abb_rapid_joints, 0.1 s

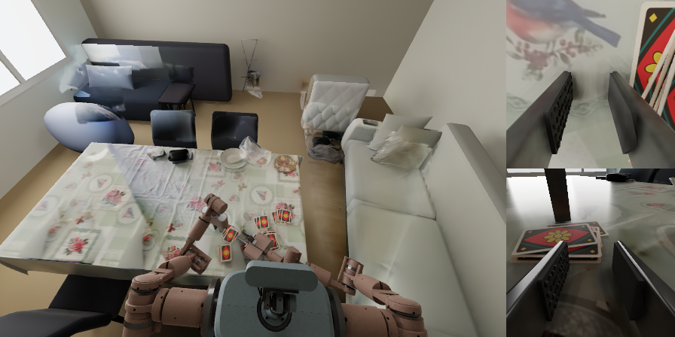R joints -64 90 21 -74 -19 13 45, 421 152 16, 54 80 -25, 83 -56 0, 36. L joints -119 -96 119 -94 -12 121 -13, 455 294 13, -1 -2 -100, -35 -93 2, 29. Camera -82 57 1199, 66 4 -75, 8 -100 1
T_ROB_R: MoveAbsJ [-64.3,90.2,20.7,-74.4,-19.4,12.9,44.9], vmax, fine, tool0;
T_ROB_R: g_MoveTo 36.4;
T_ROB_L: MoveAbsJ [-118.8,-95.9,118.8,-94.1,-11.6,121.4,-13.2], vmax, fine, tool0;
T_ROB_L: g_MoveTo 28.9;

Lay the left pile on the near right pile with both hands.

T_ROB_L: MoveAbsJ [-119.0,-95.9,118.8,-94.2,-11.8,121.7,-13.7], vmax, fine, tool0;
T_ROB_L: g_MoveTo 41.3;
